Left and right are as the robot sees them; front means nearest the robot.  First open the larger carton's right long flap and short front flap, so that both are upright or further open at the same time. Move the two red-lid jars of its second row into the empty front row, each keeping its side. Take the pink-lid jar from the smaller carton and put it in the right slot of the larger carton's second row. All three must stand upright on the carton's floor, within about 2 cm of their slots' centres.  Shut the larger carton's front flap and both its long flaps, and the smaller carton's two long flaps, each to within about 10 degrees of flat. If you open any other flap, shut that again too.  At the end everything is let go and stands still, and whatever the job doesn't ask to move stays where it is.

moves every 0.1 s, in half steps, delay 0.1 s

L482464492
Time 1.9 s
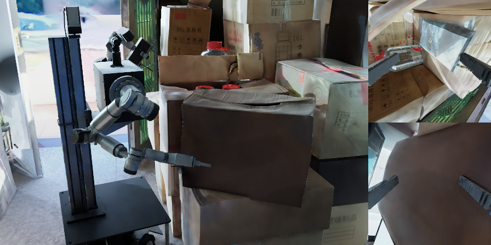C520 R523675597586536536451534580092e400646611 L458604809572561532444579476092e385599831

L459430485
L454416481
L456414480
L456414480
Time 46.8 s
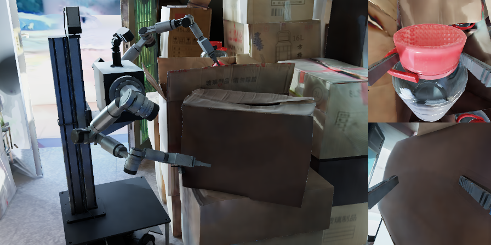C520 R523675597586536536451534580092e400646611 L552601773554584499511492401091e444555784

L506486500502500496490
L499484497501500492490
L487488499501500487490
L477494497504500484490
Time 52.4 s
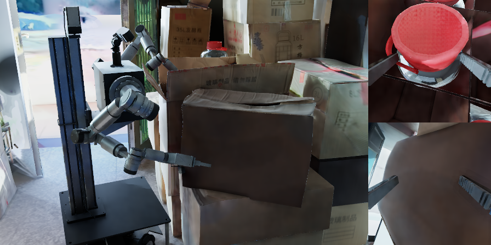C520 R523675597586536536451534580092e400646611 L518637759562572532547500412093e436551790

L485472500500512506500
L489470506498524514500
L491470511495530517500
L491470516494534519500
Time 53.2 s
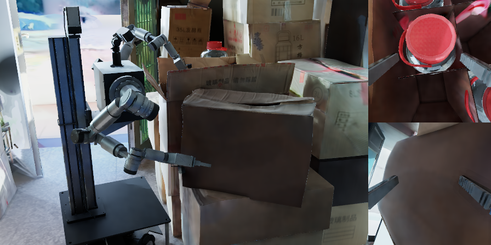C520 R523675597586536536451534580092e400646611 L514624764551586503502502400093e421554805

L494484508497520512500
hold
hold
hold
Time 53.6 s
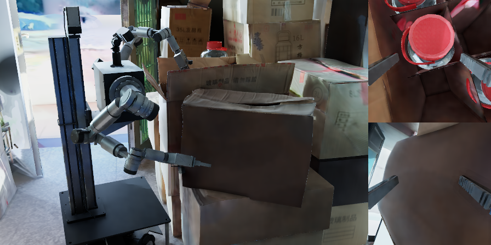C520 R523675597586536536451534580092e400646611 L514621766546589498494501400093e421557808

hold
L503532499500502500500
L505562498498506499500
L505566498498506499500
L509560499
L512552498
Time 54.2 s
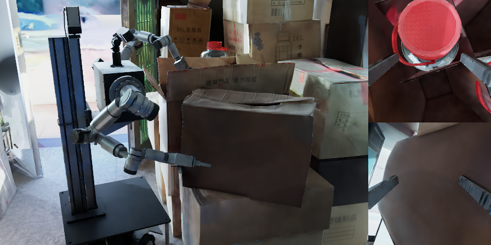C520 R523675597586536536451534580092e400646611 L515635765546589496491501400093e423561810

L514544497
L518530499
L518522499
L516518498
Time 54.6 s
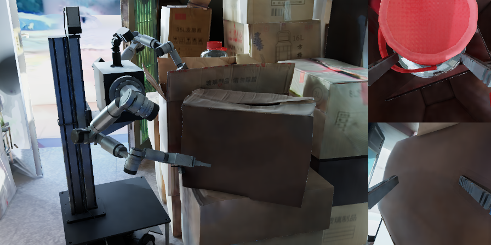C520 R523675597586536536451534580092e400646611 L518642765546589496490500400093e426564810

L513514499
L506508500
hold
hold
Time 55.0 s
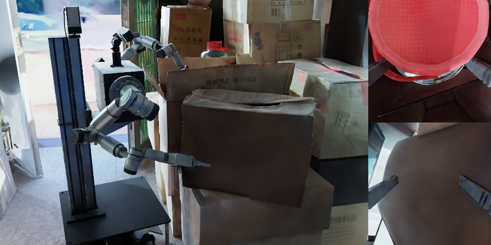C520 R523675597586536536451534580092e400646611 L520644765546589496491500400093e428565809

hold
L503502499
L504506500
L503504499
hold
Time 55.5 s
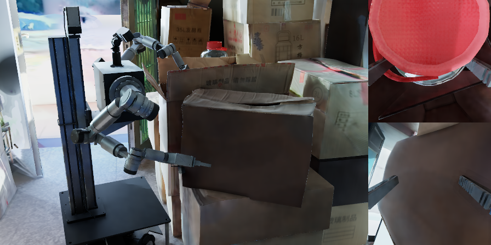C520 R523675597586536536451534580092e400646611 L521644765547588496491500400094e428565809

hold
hold
L500502500500502500460
L502502501500502500460
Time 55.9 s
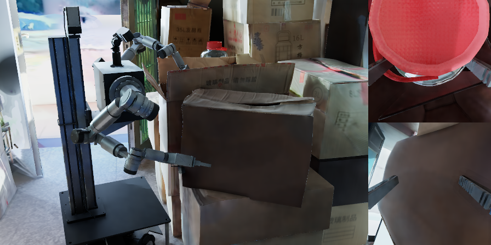C520 R523675597586536536451534580092e400646611 L521644765547588496490500400093e429565809

L502500501500500500460
hold
hold
hold
L502484501
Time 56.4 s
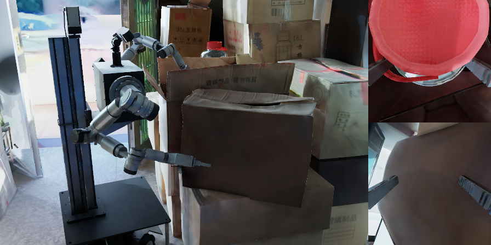C520 R523675597586536536451534580092e400646611 L521644765546589496490500400093e429564809

L504466500
L511446500500500500460
L514430502500500500460
L523410503501500498460
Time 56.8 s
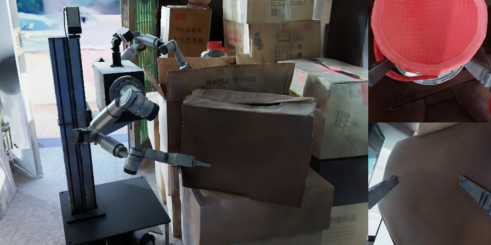C520 R523675597586536536451534580092e400646611 L522636765544590496490500400089e429561806

L525400502502500496460
L525392502
L524392499
L523392497499502497490
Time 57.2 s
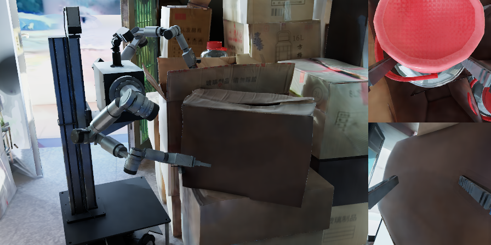C520 R523675597586536536451534580092e400646611 L527614766545589497491501400088e431555799

L519394495
L515394495
L511394494502500496490
L506400496
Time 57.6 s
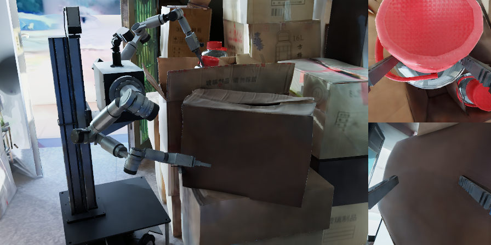C520 R523675597586536536451534580092e400646611 L530591766546589496490501400088e434548788

L502410496
L502428496
L500444496
L487464495500498500490
